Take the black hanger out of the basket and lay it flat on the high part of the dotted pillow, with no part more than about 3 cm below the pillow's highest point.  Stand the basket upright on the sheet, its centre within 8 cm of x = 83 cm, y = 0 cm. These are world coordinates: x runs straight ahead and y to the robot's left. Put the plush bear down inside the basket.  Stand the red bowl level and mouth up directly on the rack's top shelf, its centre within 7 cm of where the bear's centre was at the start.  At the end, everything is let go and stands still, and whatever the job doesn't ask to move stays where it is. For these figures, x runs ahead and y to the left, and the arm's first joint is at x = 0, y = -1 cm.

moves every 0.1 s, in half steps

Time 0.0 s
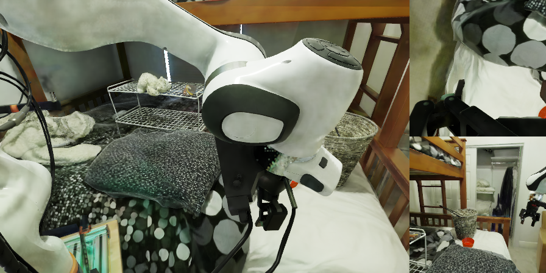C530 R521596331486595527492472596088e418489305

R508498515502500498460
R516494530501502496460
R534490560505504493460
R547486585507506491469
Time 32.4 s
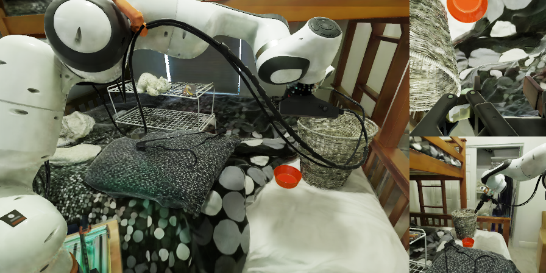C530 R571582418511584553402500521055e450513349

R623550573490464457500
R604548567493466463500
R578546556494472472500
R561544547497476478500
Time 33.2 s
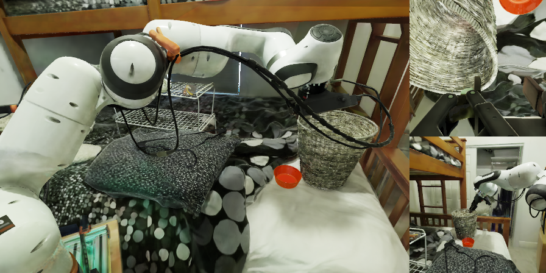C530 R588584427523583551403523507055e461527354

R504536516500488500500
R504536516500488500500
R502534512500490502500
R501526508500492502500
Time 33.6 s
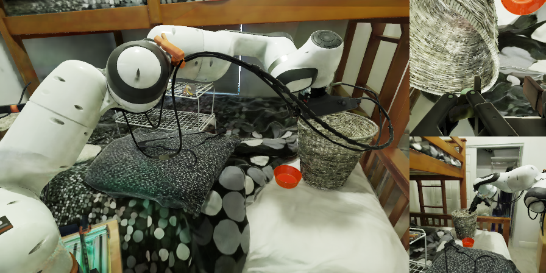C530 R589588429522583552403523504055e462530355

R497512504500494502500
R494498503
R494490501
R494490501
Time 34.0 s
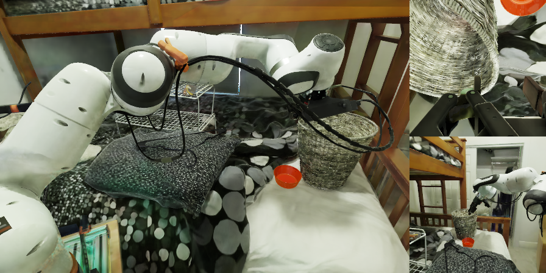C530 R590589429521583552403523501055e463531355

R496494499
R496498497
R496500497
R496500497
R496500497
R496500497
R496500497
R499512504
R504524514
R510542527
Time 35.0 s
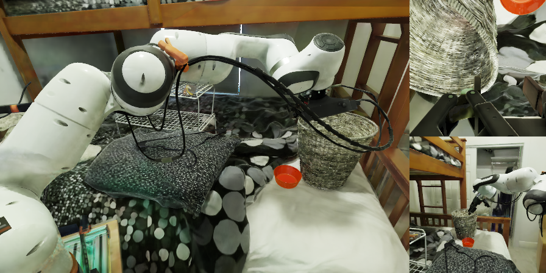C530 R589590430520583553403523501055e464532355

R517558536
R526566541
R532566544
R536560544499506496500
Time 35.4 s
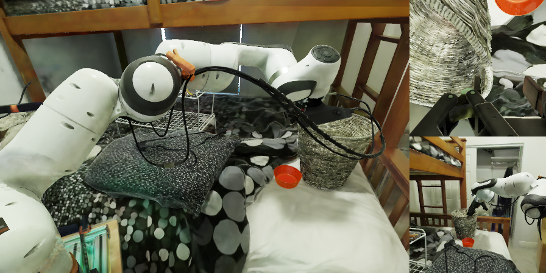C530 R588598434517583553402520500055e466537356

R536554544501506496500
R535546540501506494500
R533542536501506494500
R530534532501506494500
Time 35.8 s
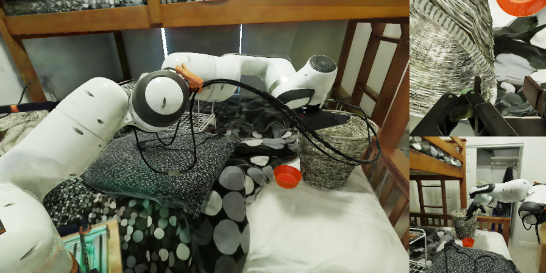C530 R590604438517583552402520500055e469543357

R528530529501504494500
R525520525501504494500
R523514519501504494500
R522510515501506494500
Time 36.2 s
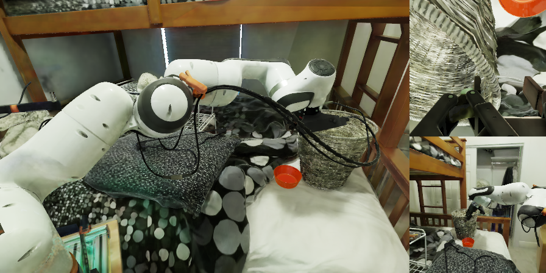C530 R591607439517583552402520500055e470547356

R520508516501506496500
R518508514501506496500
R518508514501504496500
R516510512501504496500
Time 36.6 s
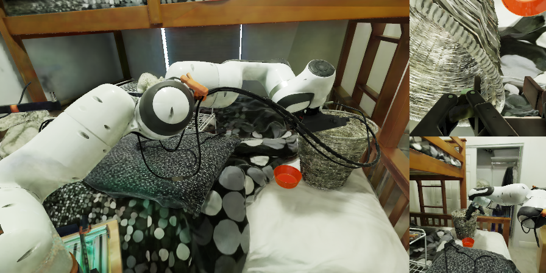C530 R592607440518583553402521501055e471548356

R511506511
R507502507
R503496504
R500494500
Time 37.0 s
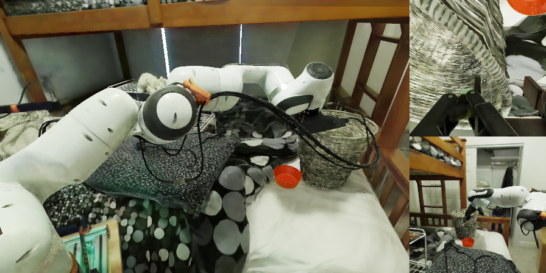C530 R593608441520583553403522502055e472551356

R498494498
R498498498
R496500499
R496500499
R496500499
R496500499
R496500499
R496500499
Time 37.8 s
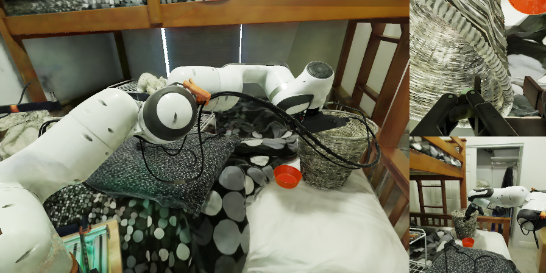C530 R594608441520582553403523502055e472551356

R496500499500500500460
R496500499500500500460
R496500499500500500460
R496500499500500500460
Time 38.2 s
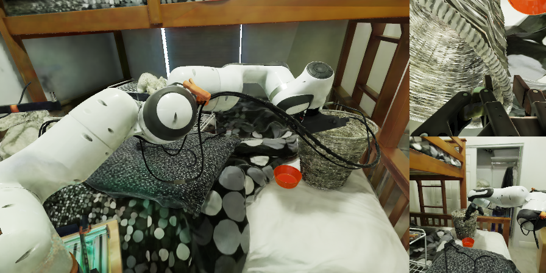C530 R594608441520583553403522502026e472551356

R496498499500500500469
R496498499500500500479
R498498500500500500488
R498500498498498500490
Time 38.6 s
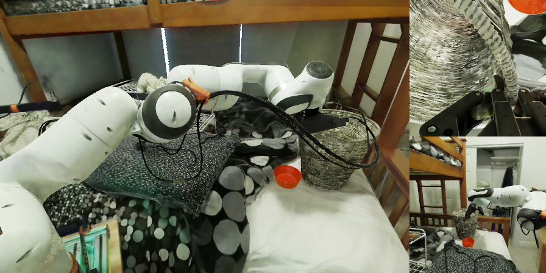C530 R594607441521582553403522503010e471550356

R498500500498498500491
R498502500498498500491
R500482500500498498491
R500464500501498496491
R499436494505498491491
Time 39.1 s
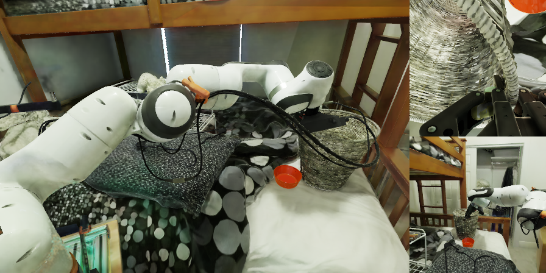C530 R593606441521582553403523503010e471549357

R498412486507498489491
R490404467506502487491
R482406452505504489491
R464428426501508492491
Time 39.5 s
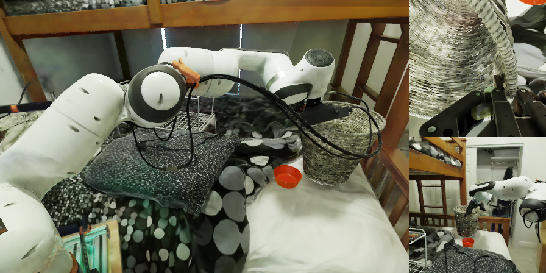C530 R592595438524580555404526505010e466538356

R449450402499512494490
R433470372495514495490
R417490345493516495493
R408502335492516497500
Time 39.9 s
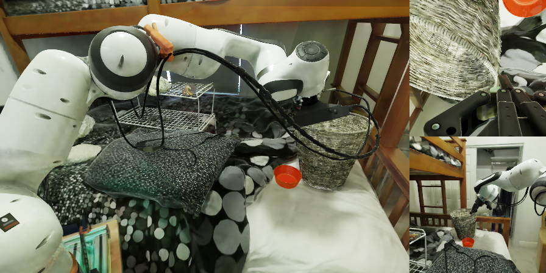C530 R585591423531579552405529512000e455521354

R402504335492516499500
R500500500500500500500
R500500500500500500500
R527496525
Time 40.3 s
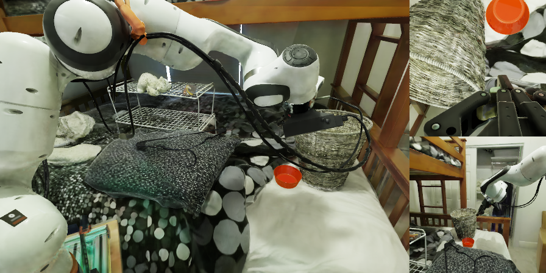C530 R576592413531580551405527515000e447510348

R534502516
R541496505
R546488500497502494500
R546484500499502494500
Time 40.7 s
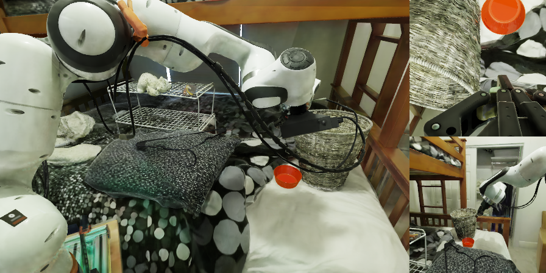C530 R575594415530581551405527513000e447511349

R546482500499502494500
R542484500
R533482506
R520482514
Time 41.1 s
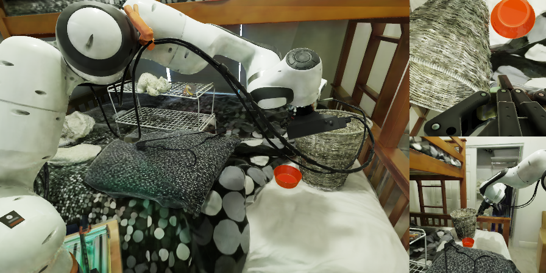C530 R580594413532581549405529514000e449513350

R508482515
R500486512
R497492504
R496498499
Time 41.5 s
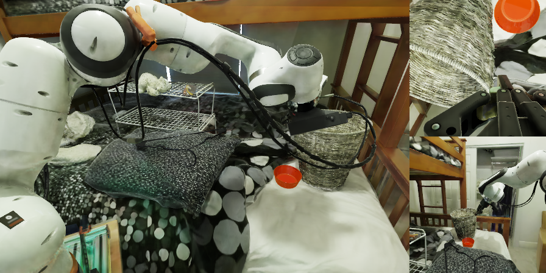C530 R581592415533580550406530514000e450514350

R495500495
R495502495
R496502497
R494500497
R494500497
R504498514498498500540
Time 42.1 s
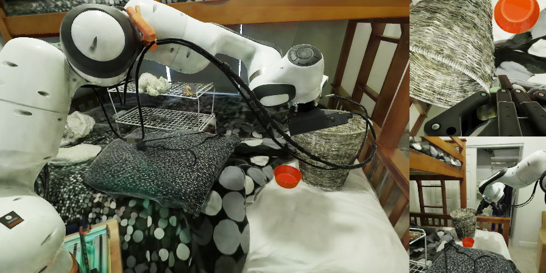C530 R581592415532580550405529514002e450514350

R514494528496496501540
R529488555494494501540
R548484574492492499540
R562492585490490499532
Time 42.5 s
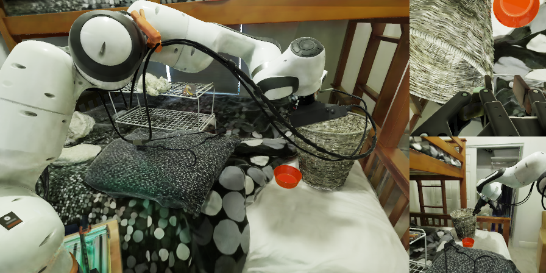C530 R582589421529582549405528510036e453518352

R568504590488490500523
R568524584490490497513
R565540578490492497500
R556558569492492497500
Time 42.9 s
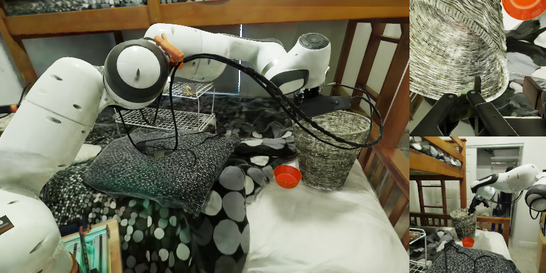C530 R589591431526584547404527505054e461530355

R549568564494494497500
R542568557497496496500
R535564554
R527554549
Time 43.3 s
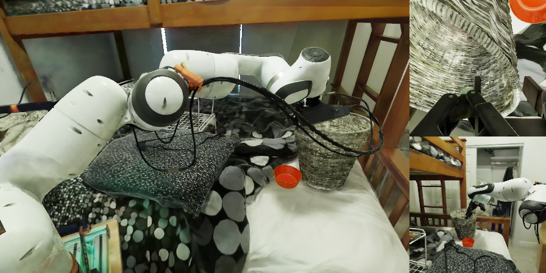C530 R595601436526585546404527504054e469543356

R522546547
R516534542
R513528539
R508518531
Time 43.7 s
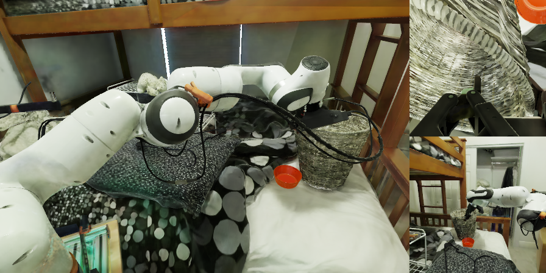C530 R597606439526585545404527504054e473553355

R504510528499496496500
R499506524
R495502523
R495502521
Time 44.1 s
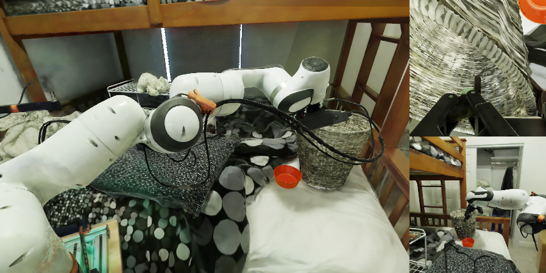C530 R598607440527585546404528504054e475556354

R492504519
R494504517
R497506510e504516497
R499504504
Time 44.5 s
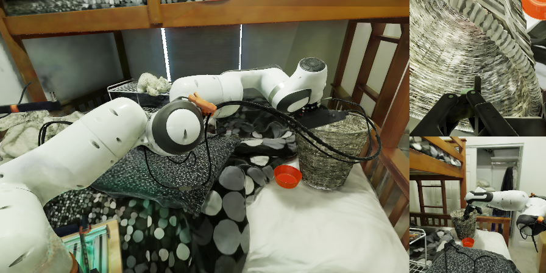C530 R597607443527585546404529502054e475558355

hold
R503498496e504504497
R503496496e504502497
hold
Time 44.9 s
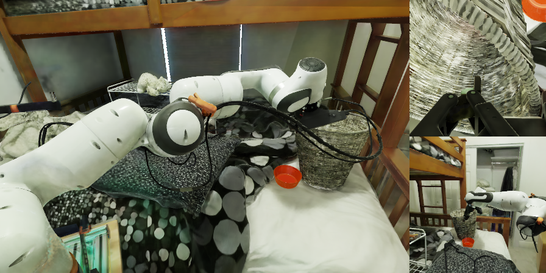C530 R598607442527585545404529502054e475559354

hold
R499500504
R497500504
R499500504
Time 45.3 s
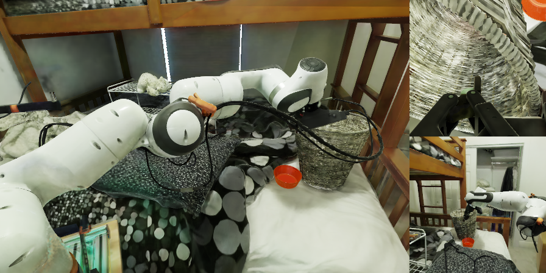C530 R598607442527585546404529503054e475559354

R498500502
hold
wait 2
R484504500500498502500
R468506500
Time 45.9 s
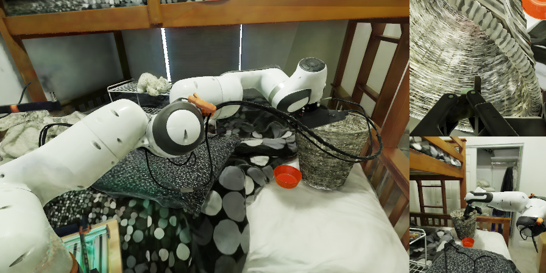C530 R597608443526585546404528503054e475559355

R459508497501498504500
R457502494
R464498491
R474496487
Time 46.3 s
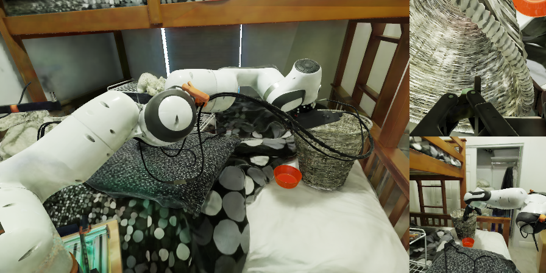C530 R593609444525585546404527503054e471553358

R482498486
R488498485
R491500489
R491498491
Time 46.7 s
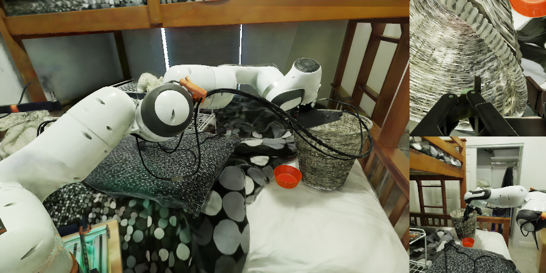C530 R592607444525585546404528502054e469550359

R489504491
R488514487
R494526483
R498530482
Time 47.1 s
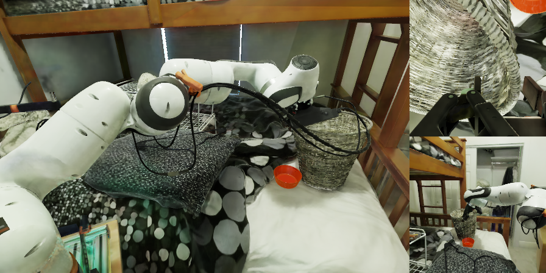C530 R591606444525585547404528501054e467547360

R502524488
R503512494
hold
R504496501
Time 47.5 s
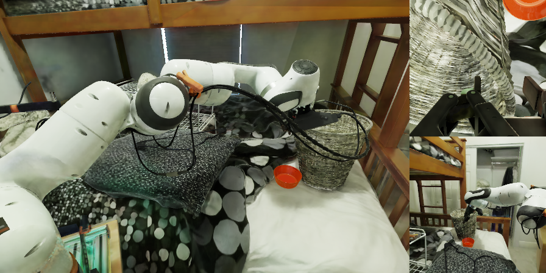C530 R590609442525585546404527502054e467546360

R504494501
R504496501
R504498501
R504498501
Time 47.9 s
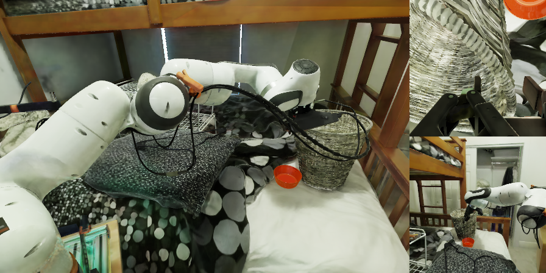C530 R591609442525585546404527502054e467546360

hold
R503498504
hold
hold
hold
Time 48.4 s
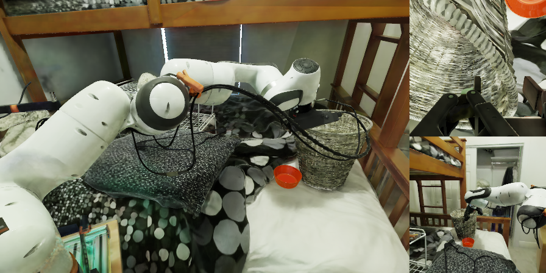C530 R591608443525585547404527502054e468546359

R502506500
R502506498
R502506498
R500506500
R500504500
hold
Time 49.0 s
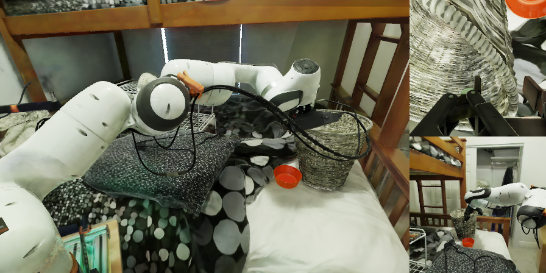C530 R591608443525585547404527502054e468547359

hold
hold
hold
hold
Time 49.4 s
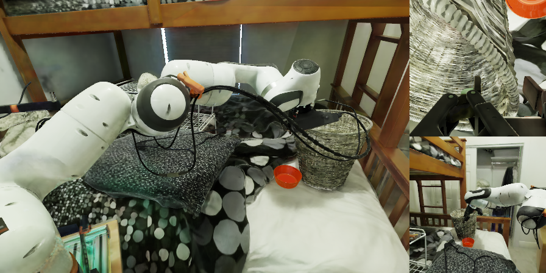C530 R591608443525585547404527502054e468547359

R500500498500500502460
R500502498500500502460
R500502498500500502460
R500502500500500500460
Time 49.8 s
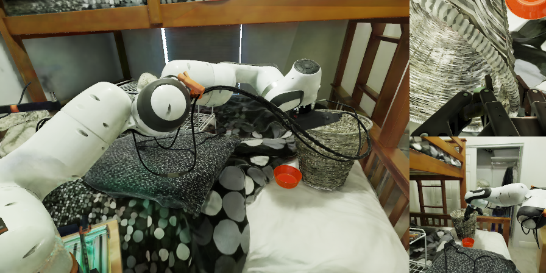C530 R591608442524585547404527501031e468547359

R498500502500500500470
R498500502500500500479
R502498502502500500488
R500498500500500500490
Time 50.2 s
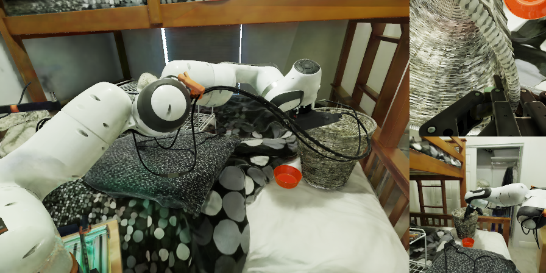C530 R591609442524585547404527501011e468547359

R500498500500500500490
R502484502502500498490
R504468503
R507444505505500493490
R507420505507500491490
